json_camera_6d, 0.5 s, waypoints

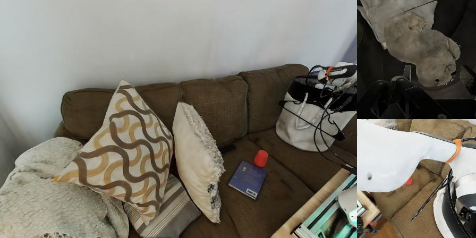R 951 -33 1191, -11 87 48, 68 42 -61, 69. Camera 881, 6 -81 -58
{"arm": {"position": [0.951, -0.033, 1.191], "rotation": [0.728, -0.259, 0.635, 0.677, 0.419, -0.605], "gripper": 0.069}}

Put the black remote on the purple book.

{"arm": {"position": [0.963, -0.038, 1.198], "rotation": [0.737, -0.300, 0.606, 0.669, 0.446, -0.594], "gripper": 0.082}}
